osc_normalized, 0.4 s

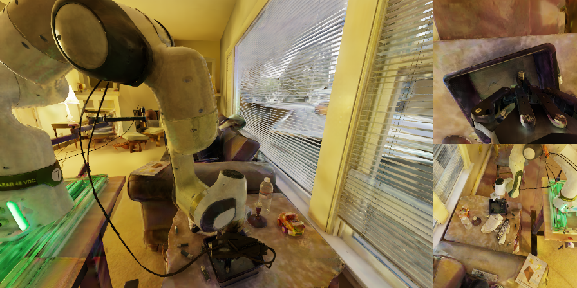R 513 -77 31, 0 2 -100, -98 18 0, 10. Camera 357 -489 587, 24 93 -28, 97 -25 2

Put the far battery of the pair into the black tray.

[-0.001, -0.002, 0.000, 0.000, 0.000, 0.000, 1.00]
